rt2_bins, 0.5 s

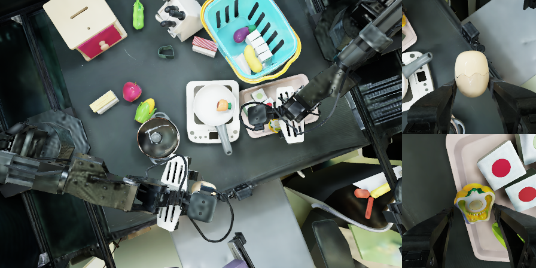R -176 -178 27, -15 9 -99, 95 -25 -17, 50. L -247 106 187, -27 -48 -83, -84 53 -3, 38. Camera -175 61 859, 7 -1 -100, -36 -93 -1

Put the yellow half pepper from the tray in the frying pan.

0 128 128 128 128 127 128 108 128 128 128 128 128 128 255
